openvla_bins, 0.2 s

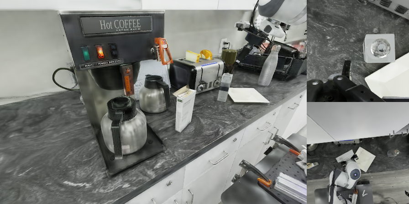R 416 -190 744, -28 71 65, 59 -41 70, 81. Camera 426, -3 -87 -49

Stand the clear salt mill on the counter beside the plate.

128 129 128 128 128 128 233
